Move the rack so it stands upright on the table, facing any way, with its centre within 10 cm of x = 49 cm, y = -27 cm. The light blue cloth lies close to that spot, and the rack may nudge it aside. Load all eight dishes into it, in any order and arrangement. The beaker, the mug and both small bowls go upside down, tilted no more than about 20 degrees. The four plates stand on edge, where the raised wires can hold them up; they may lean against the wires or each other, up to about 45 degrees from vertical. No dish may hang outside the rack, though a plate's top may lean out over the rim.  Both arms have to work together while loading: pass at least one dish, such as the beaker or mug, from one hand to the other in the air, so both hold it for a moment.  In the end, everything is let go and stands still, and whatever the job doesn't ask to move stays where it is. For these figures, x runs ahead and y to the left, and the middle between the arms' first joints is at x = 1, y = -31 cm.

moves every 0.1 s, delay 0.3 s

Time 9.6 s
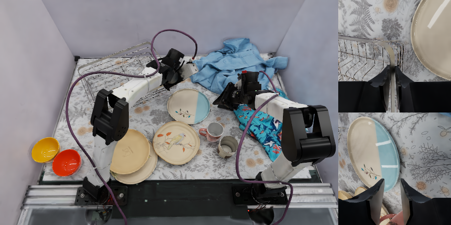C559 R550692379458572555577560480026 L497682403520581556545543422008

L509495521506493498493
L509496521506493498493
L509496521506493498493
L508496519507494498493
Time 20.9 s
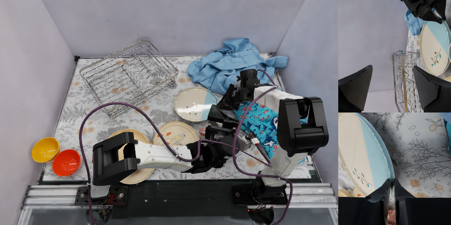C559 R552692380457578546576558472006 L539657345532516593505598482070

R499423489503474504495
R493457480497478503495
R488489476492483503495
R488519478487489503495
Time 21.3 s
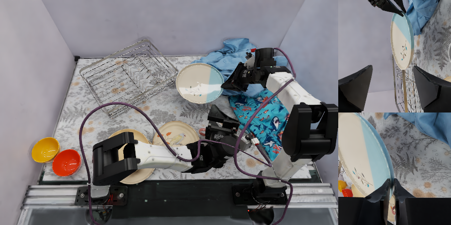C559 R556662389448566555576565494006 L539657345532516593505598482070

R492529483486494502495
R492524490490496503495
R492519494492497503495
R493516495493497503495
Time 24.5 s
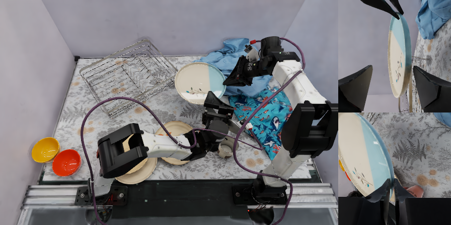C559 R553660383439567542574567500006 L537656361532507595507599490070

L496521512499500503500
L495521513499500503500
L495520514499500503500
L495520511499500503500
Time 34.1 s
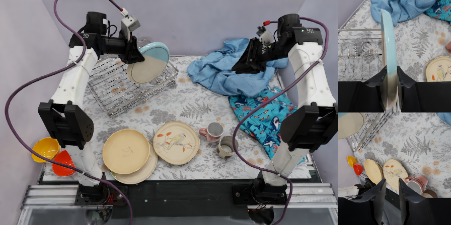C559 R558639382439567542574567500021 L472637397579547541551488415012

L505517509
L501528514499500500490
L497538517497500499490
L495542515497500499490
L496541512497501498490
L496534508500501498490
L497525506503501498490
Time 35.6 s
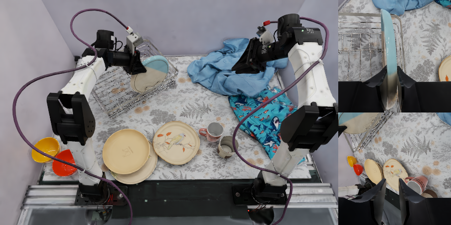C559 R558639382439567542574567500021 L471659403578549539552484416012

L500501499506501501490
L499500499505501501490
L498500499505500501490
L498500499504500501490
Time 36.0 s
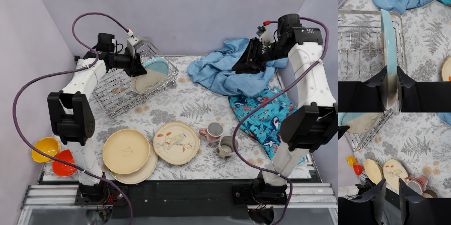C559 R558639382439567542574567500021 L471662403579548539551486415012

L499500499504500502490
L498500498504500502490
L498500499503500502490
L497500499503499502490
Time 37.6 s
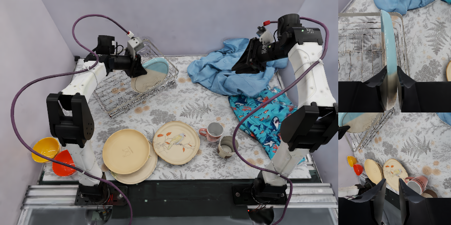C559 R558639382439567542574567500021 L471662403578547541551491414012

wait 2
L499502501498501499514
L497504503498501499513
L497504503498501499512
L497505503
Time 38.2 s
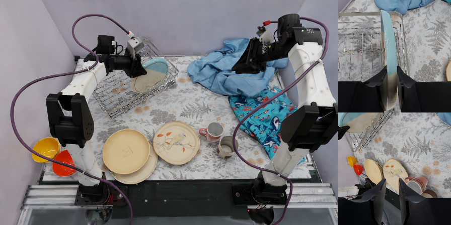C559 R558639382439567542574567500021 L471662403578547542551491414012

L494495500497500500500
L490485497497501500500
L485471494497501500500
L482463491497501500500
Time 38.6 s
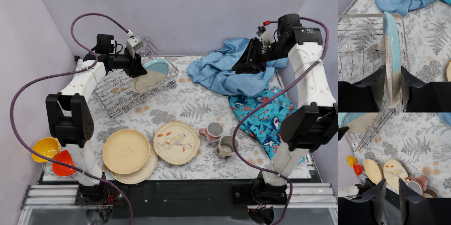C559 R558639382439567542574567500021 L471660403578547542551492414024

L487470476501503503500
L495481462504505507500
L502499464501506506500
L507514463501505507500
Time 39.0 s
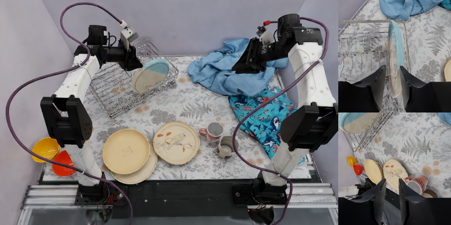C559 R558639382439567542574567500021 L466646403577545546553496415024

L512529466501505508500
L515542461500504509500
L512533475501503508500
L510523479505502508506
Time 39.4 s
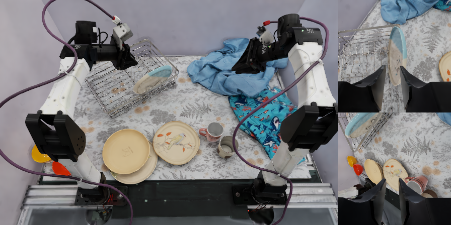C559 R558639382439567542574567500021 L466639390577544546549506413024

L510523480506501508506
L513532470505502509505
L511530478503501507500
L511527480504501507500
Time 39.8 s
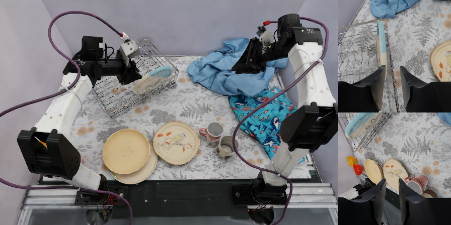C559 R558639382439567542574567500021 L470642379576546546545515412030

L510528481505500508500
L513536473504501509500
L511531479502501508500
L510528481504500508500
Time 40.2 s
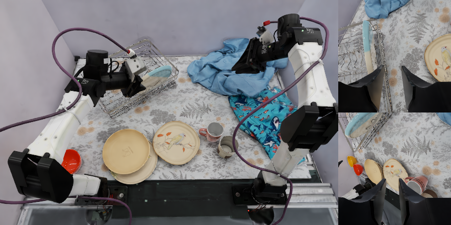C559 R558639382439567542574567500021 L474645369575545547542522412030

L510530482504499508500
L513538474504499510500
L511533480502499508500
L509529483504498508500
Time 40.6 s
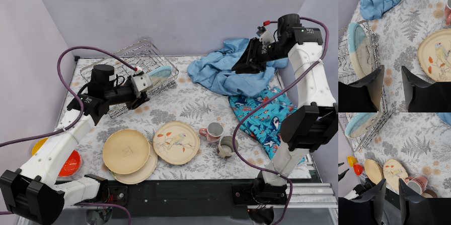C559 R558639382439567542574567500021 L478648358575545549538531413030

L509531483504497509500
L512538476504498510500
L511534481502498509500
L509532484503496509500
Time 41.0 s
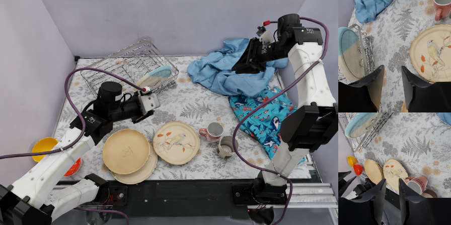C559 R558639382439567542574567500021 L483652348575545550533540414030

L509534484504495509500
L512539477505496510500
L508535483503496509500
L507532487505494509500
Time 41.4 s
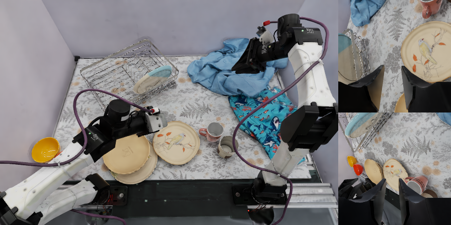C559 R558639382439567542574567500021 L487657338574545550527548417030

L508533486506493509500
L511538478507494510500
L509534483505495509500
L506532489507492509500
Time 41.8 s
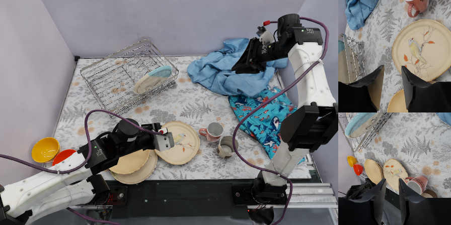C559 R558639382439567542574567500021 L492663328574545551521556420030

L507533489509492509500
L511540481510494511500
L508536484508495510500
L506534489510493509500
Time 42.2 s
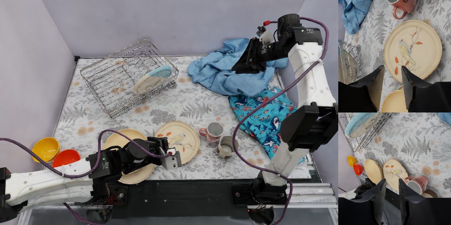C559 R558639382439567542574567500021 L497669319573544552516563424030

L507533489512493508500
L509538484513494509500
L506536486511495509500
L503530492511493506500
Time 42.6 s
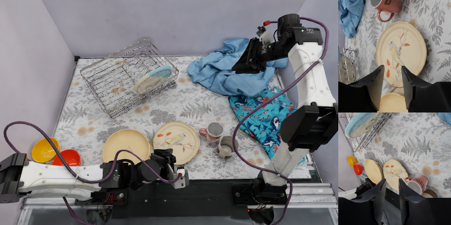C559 R558639382439567542574567500021 L501676311572546553509569428030

L502525496510493504500
L501525496510494505500
L499526495509495506500
L497523498508495506500
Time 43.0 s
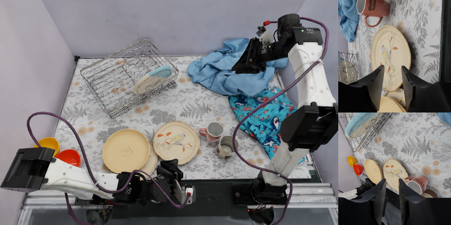C559 R558639382439567542574567500021 L505684304570545555502576435030

L496521500507495506500
L495520501507495506500
L495520501507496506500
L496519500507496506500
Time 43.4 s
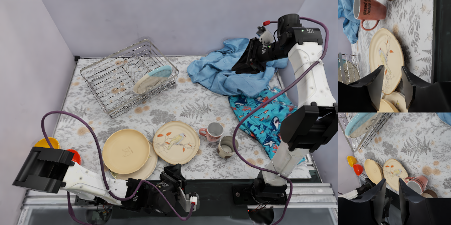C559 R558639382439567542574567500021 L508689301569543558500580440030

L496519500507496506500
L495517501506496506500
L494514503505496505500
L494512504505496504500
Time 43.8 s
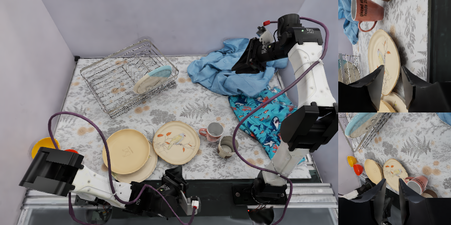C559 R558639382439567542574567500021 L508691299569543558499581441030

L494511505504496504500
L493512505504496505500
L492513505505496506500
L493512504504496505500
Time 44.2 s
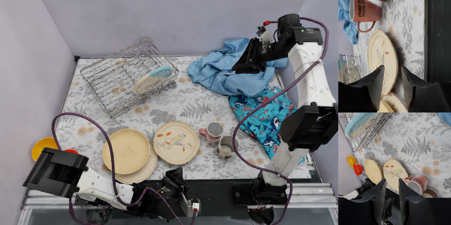C559 R558639382439567542574567500021 L509691299569542559499582442030

L495509503503497504500
L497504502
L499501501
hold
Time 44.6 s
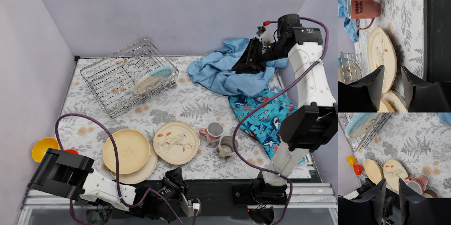C559 R558639382439567542574567500021 L507694299566543562497583445030

hold
hold
L499504506
L499508512
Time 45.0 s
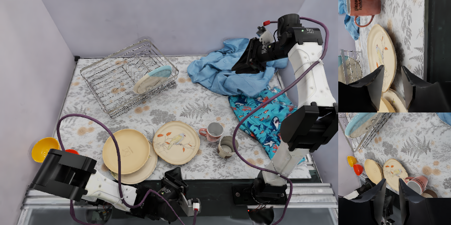C559 R558639382439567542574567500021 L507694300565543563498584446030

L498511518
L498515521
L499516519499504501500
L503514516499505500500
L505509509499506500500
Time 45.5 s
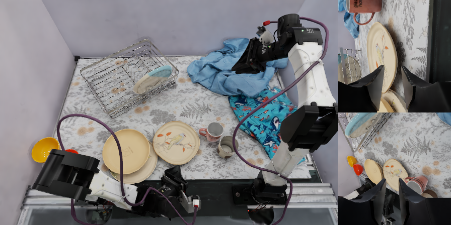C559 R558639382439567542574567500021 L506697304562542566500584446030

L506507508499506499500
L506505507499506499500
L503507508499505500500
L502507506500504501500
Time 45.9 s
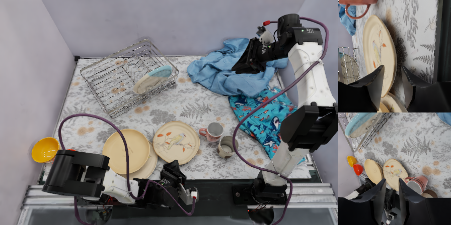C559 R558639382439567542574567500021 L505700309562543566499584446030

L503507505500505500500
L502507505499505500500
L501507507499504500500
L502506507499504500500
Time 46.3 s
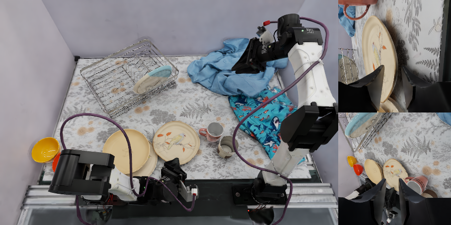C559 R558639382439567542574567500021 L506702311563543565499584445030

L502505504499504501500
L501505501499505501500
L500505499499505502500
L499505498499505502500
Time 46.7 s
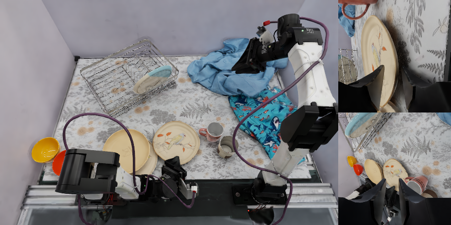C559 R558639382439567542574567500021 L506703314563542565501584446030

L499505499499504502470
L499505499499504502470
L499504499500503502481
L500500500500501500494
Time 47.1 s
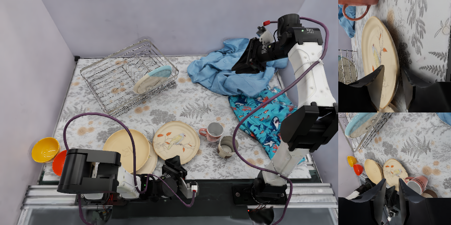C559 R558639382439567542574567500021 L507703314564542565500584445025

L501499500500501499494
L501499500500500499494
hold
hold
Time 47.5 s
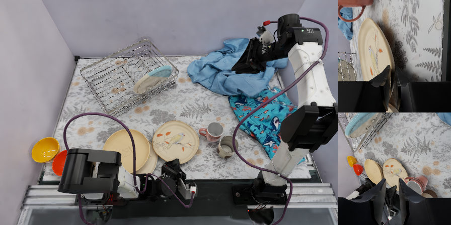C559 R558639382439567542574567500021 L506704314565544562496583445007

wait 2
L498487500
L496476499
L492465499
L491456499501499498494
R488504498499503501500 L489453500502499498494
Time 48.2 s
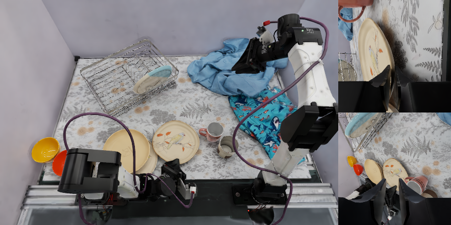C559 R558639382439567542574567500021 L506704314565545562496583445007

R476507497498505501500 L488454500503498499494
R463510494498507502500 L489457501503497501494
R457506492499509501500 L492457501503495500494
R457500493502512502500 L494455502504494499494
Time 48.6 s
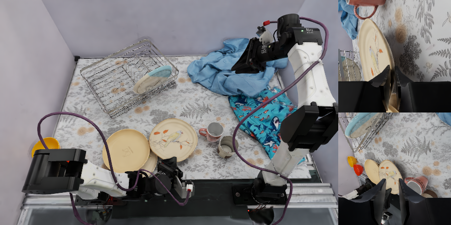C559 R557640383439567541574568499021 L503694313566544560497582443007

R472494499504512501500 L496462502504494499494
R473496500503513501500 L488457507505490498494
R471498502502513501500 L481451511506487498494
R465504498500514502500 L476441513506484497494
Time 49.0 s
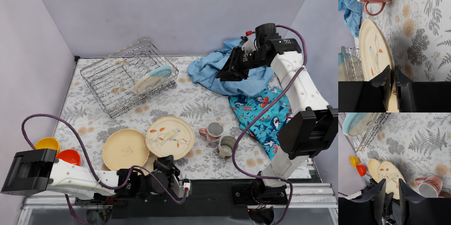C559 R541646378439569539573568493021 L500686312565547560496581441007

R469502497501511502500 L479444512507486496494
R470500497502512502514 L475446514507485497494
R470497499503513502514 L469452515507485499494
R465499497502514502510 L463450517506484500494
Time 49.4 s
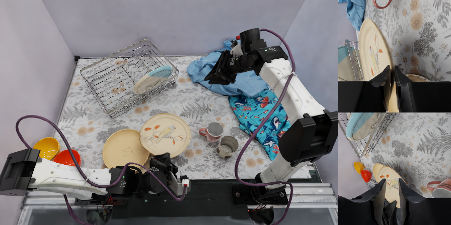C559 R529648376442570542572568487021 L496676313561547564501580440007

R470498497502512502500 L467452516507486499494
R470499497502513503500 L465451517507486498494
R472500499502514503500 L461453520508485500494
R467501498501515503500 L457451521507483500494
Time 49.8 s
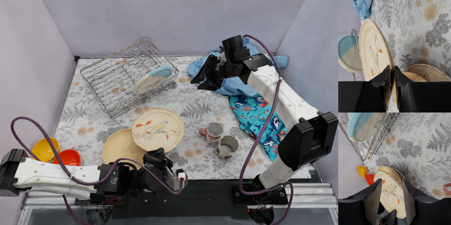C559 R520650374444570544570569482034 L491669314556548567504580440007

R472498498502513502500 L462453519508485500494
R470500499501513502500 L461453519508485499494
R470505502501514502500 L458455519508486500494
R465508502500515502500 L453452521508485501494
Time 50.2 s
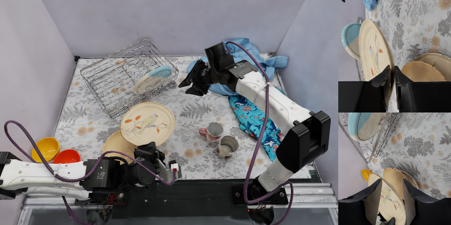C559 R508652370446570547568569476034 L483661317551548572509580440007

R471508504500513502500 L459455518508486500494
R469507503500513502500 L459455517508487501494
R468502506501514503500 L458457516507487502494
R462500506502515504500 L454454518507487503494
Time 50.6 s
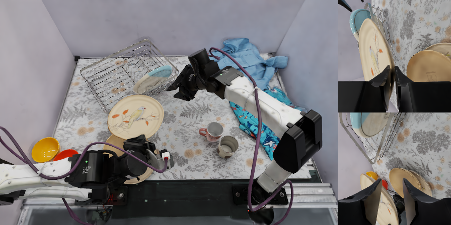C559 R495655366449571549566569470034 L474651321543547577516580442007

R468498506503513503500 L460458515507489502494
R467500504502513503500 L461459513507491503494
R468501506502515503500 L462461511506492504494
R462502507501516504500 L459457513505492504494
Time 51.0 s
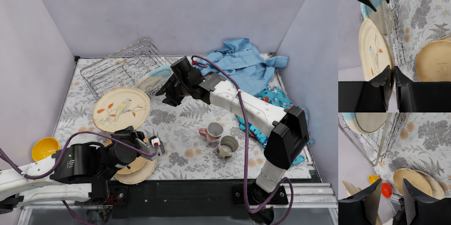C559 R486658364451571550563569464034 L466644325535546581523580444007

R471503506501514503500 L465461510505493503494
R470506505500514503500 L466461509505494503494
R471507507500516502500 L467461508505495504494
R467507509500517502500 L466458509504495503494
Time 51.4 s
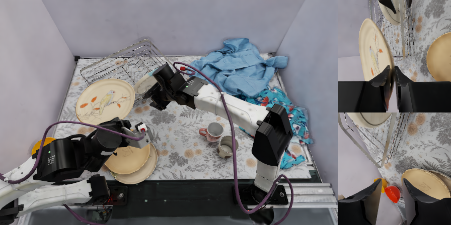C559 R474660363454571553559569459034 L456636328526545585529580448007

R475510507500515501500 L470460508505495503494
R482515507499514500500 L477464506505498503494
R491514510499514499500 L483469504504500504494
R492510515500514500500 L485469505504500503494
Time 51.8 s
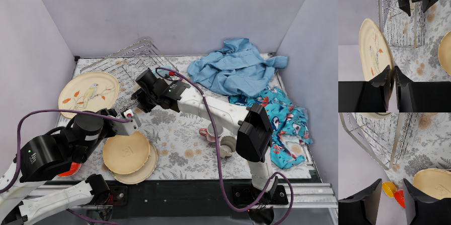C559 R462663363456570556552571453034 L446628332517545587534581451007

R494510514500512500500 L485468504505499502494
R497510512500511499500 L488469503506500502494
R498508509501509498500 L491471502507501501494
R498506507501509498500 L492472502507501501494
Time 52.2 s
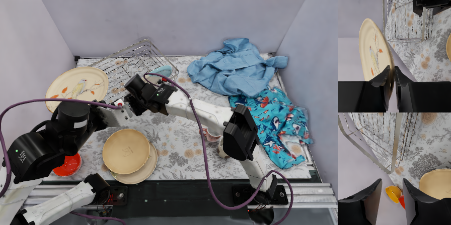C559 R455668364459571558547570447034 L440623333512548587535580451007

R499505506501508498500 L491472502508501501494
R499505506501508498500 L491470502508500501494
R500506507501508498500 L491469502508500501494
R502505506501507498500 L494470501509501501494
